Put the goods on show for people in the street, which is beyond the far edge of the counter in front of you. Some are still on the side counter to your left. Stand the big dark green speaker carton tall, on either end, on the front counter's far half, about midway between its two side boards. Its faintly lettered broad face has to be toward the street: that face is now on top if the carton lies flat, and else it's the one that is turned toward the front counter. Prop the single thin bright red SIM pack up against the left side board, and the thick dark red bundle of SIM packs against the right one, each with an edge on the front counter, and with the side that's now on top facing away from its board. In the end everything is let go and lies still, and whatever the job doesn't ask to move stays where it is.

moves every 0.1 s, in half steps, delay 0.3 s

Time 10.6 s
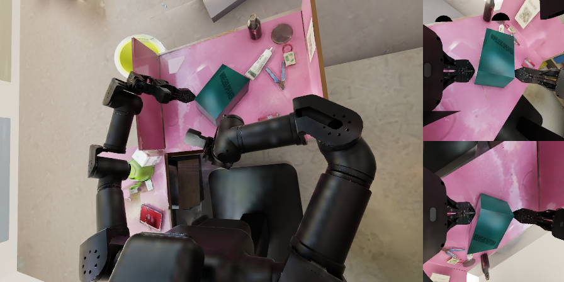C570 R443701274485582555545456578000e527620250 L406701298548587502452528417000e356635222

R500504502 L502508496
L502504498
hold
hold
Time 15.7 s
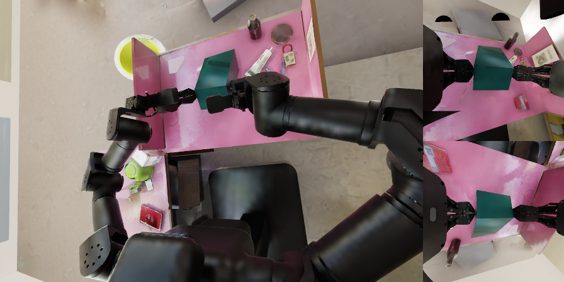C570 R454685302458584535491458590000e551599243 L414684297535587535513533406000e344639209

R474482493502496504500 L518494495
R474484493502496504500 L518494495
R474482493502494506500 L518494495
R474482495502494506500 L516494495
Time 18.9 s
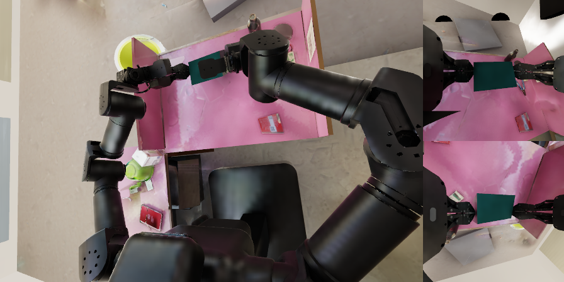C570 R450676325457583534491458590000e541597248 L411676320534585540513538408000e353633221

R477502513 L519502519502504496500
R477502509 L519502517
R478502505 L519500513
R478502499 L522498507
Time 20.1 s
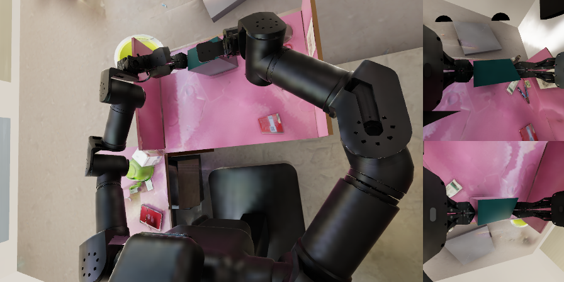C570 R448677337457583535491458590000e534600251 L409678331534584542513540409000e359631226

R480504491 L522498501
R480504491 L522498499
R480504493 L522498501502504498500
R480506493 L522500501
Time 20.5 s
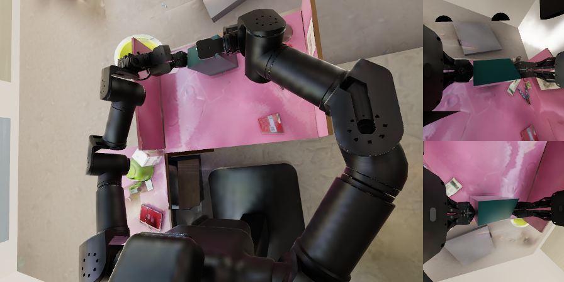C570 R448677338457584534491459591000e532601252 L409678333534584542513540409000e360630227

R480506493 L522500501
R480506493 L522500501
R480506493 L522498501
R480506491 L522498503
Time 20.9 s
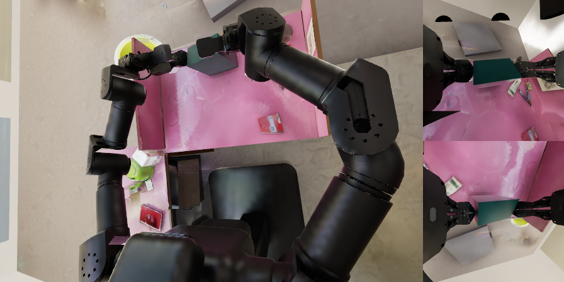C570 R448678340457583534491458591000e531601252 L409679334534584543513541410000e361630227

R480506491 L522498503
R480506493 L522498503
R480504491 L522498499
R481504487 L524496497
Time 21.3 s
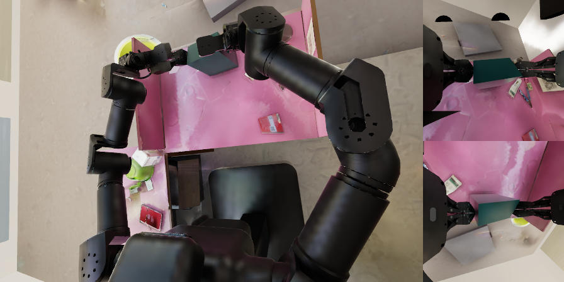C570 R448678341457583534491458591000e529602253 L409680336534584543513541410000e362630228

R481502485 L524496497502506498500
R481502485 L522496497502506498500
R481502485 L522496495
R481502485 L522494495
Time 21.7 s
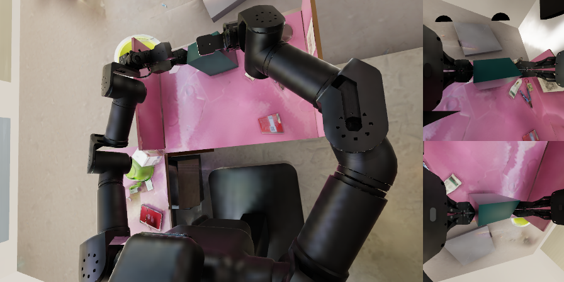C570 R448679342457584534491459591000e529602253 L409680336534584543512541410000e363629228

R481502485 L522494495
R481502485 L522496495
R481502485 L522496495
R481502485 L522494495
R481502485 L522494495
R481502485 L522496495
R481502485 L522496495
R481502485 L522494495
R491502487 L512494495
R501502488 L502496492
R509502490 L494496492
R514502495 L486496493
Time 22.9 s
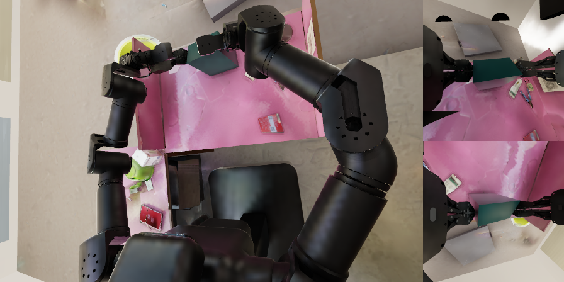C570 R448679342457584534491459591000e529602253 L409680336534584543512541410000e363630228

R520498497500498500532 L480492497500500498532
R522494499500500500532 L478490497500500498532
R520490501500500500527 L478490497500500498526
R514488503500500500512 L482490499500500500510
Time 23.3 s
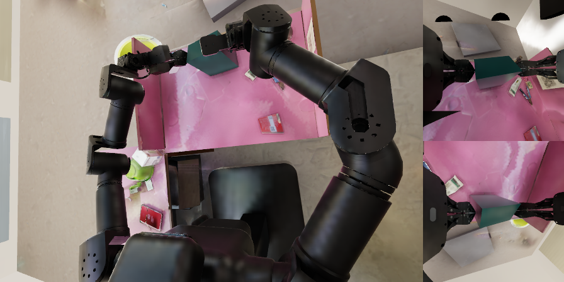C570 R451679341455583532490459591004e532602252 L407679335535583542510542410005e361630227

R514484503500500500540 L484484499500500500540
R516478503500500500539 L482476499500500500539
R518472503502500500531 L478472499500500498530
R510480503502498502513 L488478501500500498513
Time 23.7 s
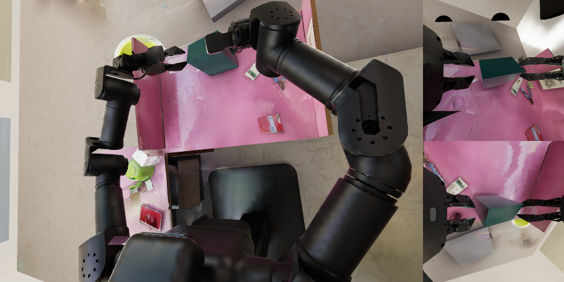C570 R454678341456584532490460591035e534601251 L403678334536583542510541410034e359629226

R508480500500498502534 L488478501500500500534
R512476503500500500531 L488474499500500500531
R512470505502502500525 L484470501502498500524
R504480502500500500511 L490480501502498498509
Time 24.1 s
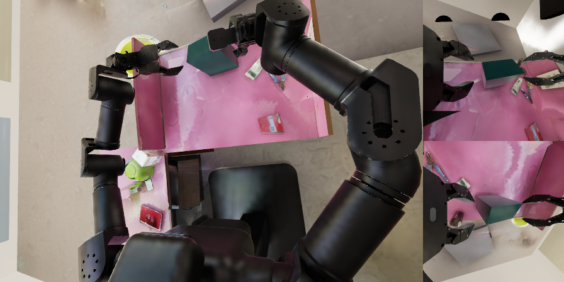C570 R457674341455584531489460591074e537599250 L400674334536584541510541409075e357627226

R498490500 L498488500
R498494502 L500494500
R496494500
R496494500
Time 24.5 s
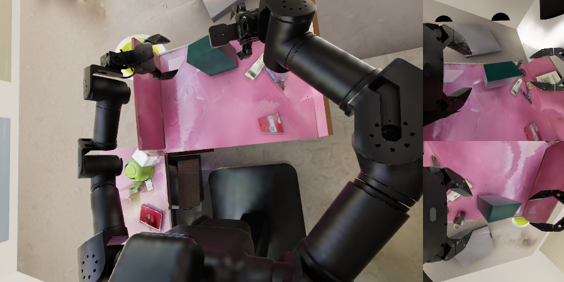C570 R459671341456584532490460591100e538598250 L398671334535583542511541410099e356626226

R496494500
R498496500
hold
hold
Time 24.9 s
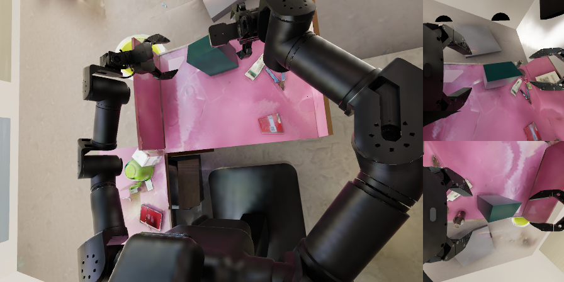C570 R459670341455584532490460591100e538598250 L399671334536583543511542410099e356626225

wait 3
R508500500e506500496
R526496495500504500500e523502489
R555490491498508502500e545502478
R581484484498510502500e566504468
R607478480498512500500e581504452
